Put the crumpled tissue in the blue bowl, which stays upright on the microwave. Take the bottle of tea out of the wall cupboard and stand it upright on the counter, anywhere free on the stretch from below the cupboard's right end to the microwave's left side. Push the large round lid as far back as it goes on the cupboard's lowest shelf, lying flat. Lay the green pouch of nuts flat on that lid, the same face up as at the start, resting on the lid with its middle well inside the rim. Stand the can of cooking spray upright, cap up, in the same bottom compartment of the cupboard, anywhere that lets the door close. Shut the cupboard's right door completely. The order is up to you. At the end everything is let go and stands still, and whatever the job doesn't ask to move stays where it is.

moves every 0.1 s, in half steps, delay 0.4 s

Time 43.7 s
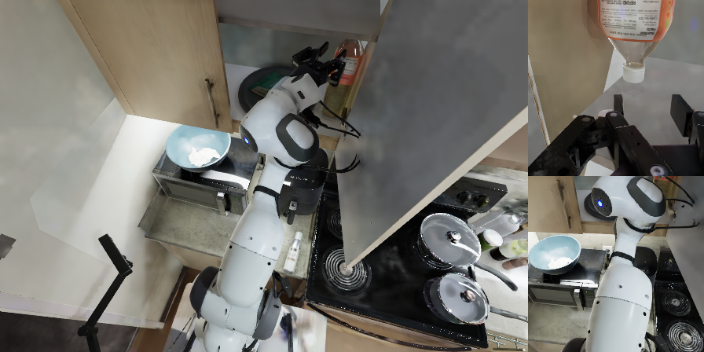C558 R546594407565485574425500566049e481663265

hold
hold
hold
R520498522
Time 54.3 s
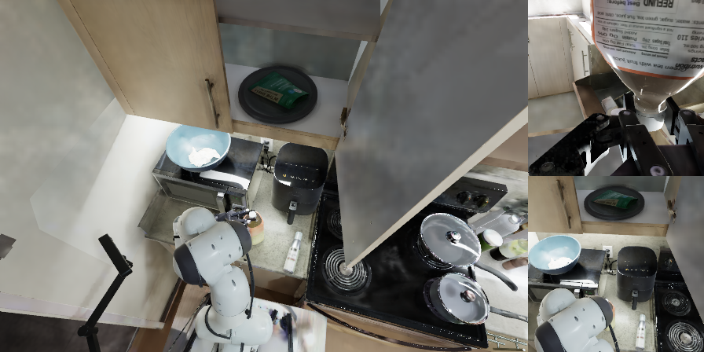C558 R488755360598481511489501599037e463674298

R482424497490498543500
R508438491484498544500
R550476493477498538500
R565490498471498535500
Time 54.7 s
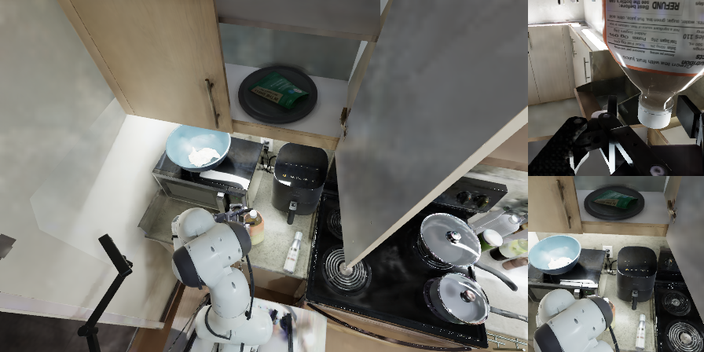C558 R485751360599492510489500599060e462671289

R572494495469496535500
R568490494469496537500
R567486492471496535500
R567490492471496535500
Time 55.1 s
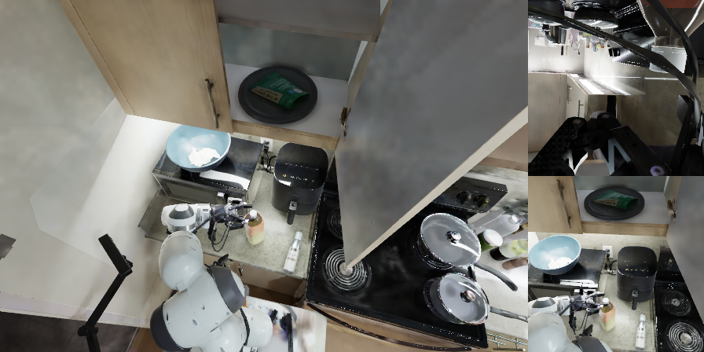C558 R491744358597524509487514598060e460663258

R569492492469496535500
R566488494469496537500
R562500493471492537500
R559512490475488538500
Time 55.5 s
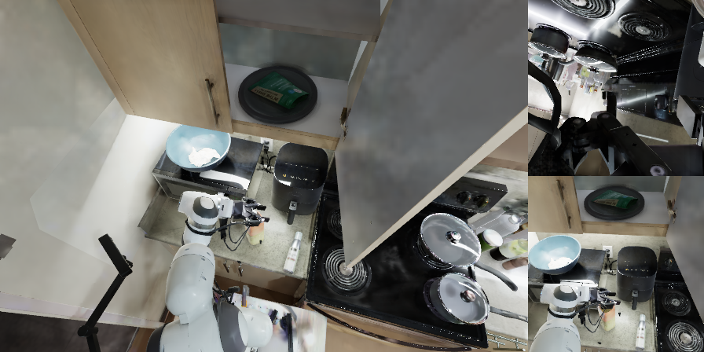C558 R505744356586550503479531593060e462664245

R554536483479484537500
R548546480483480538500
R537568476489474537505
R531582475494470535505
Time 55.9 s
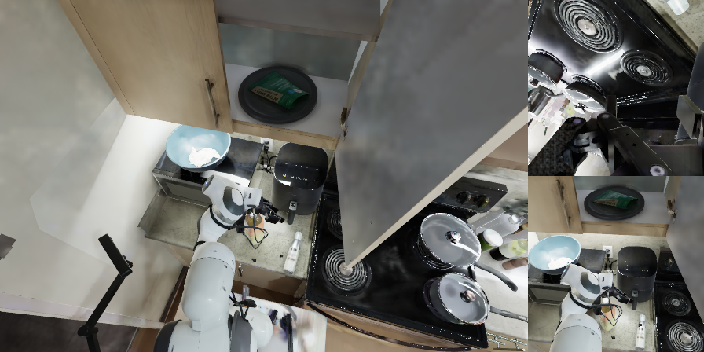C558 R517745354571570494466542584060e466664243

R525592474496468536507
R523594476498468536500
R525592476498468536506
R523594476498468536500
